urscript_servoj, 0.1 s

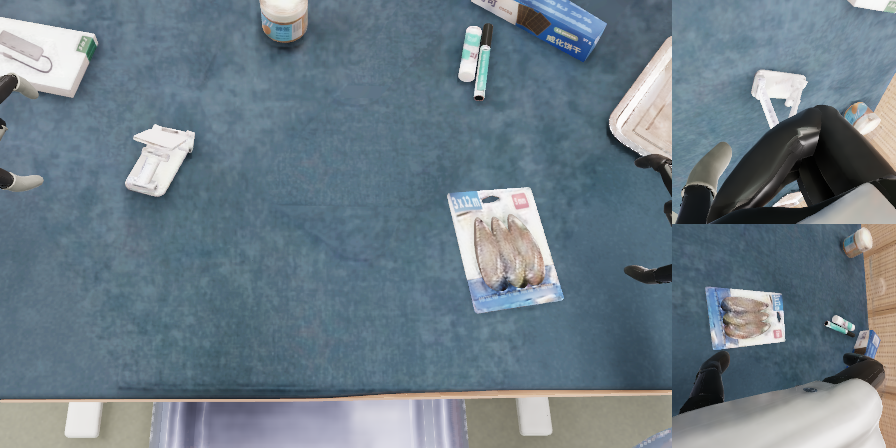R joints 4 -72 3 -90 -95 92 -8, 330 -345 213, 52 41 -75, 82 3 58, 105, tips 15 71 136, 9 159 139, -6 83 88, -24 75 84, -40 78 72. L joints -22 -67 -7 -94 76 72 -3, 415 332 190, 40 -46 -79, 91 8 41, 87, tips -17 75 135, -9 146 144, 6 79 94, 21 77 75, 36 81 62. Camera -1 1 870, 43 -3 -90, 2 -100 4
servoj([0.0760, -1.2480, 0.0452, -1.5659, -1.6630, 1.6089, -0.1357]) # right
rq_move(0) # right
set_thumb([0.015, 0.071, 0.136]) # right
set_index([0.009, 0.159, 0.139]) # right
set_middle([-0.006, 0.083, 0.088]) # right
set_ring([-0.024, 0.075, 0.084]) # right
set_little([-0.040, 0.078, 0.072]) # right
servoj([-0.3771, -1.1750, -0.1272, -1.6359, 1.3284, 1.2531, -0.0592]) # left
rq_move(44) # left
set_thumb([-0.017, 0.075, 0.135]) # left
set_index([-0.009, 0.146, 0.144]) # left
set_middle([0.006, 0.079, 0.094]) # left
set_ring([0.021, 0.077, 0.075]) # left
set_little([0.036, 0.081, 0.062]) # left

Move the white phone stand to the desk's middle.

servoj([-0.4559, -1.2356, -0.1230, -1.5425, 1.3239, 1.1695, -0.0995]) # left
rq_move(50) # left
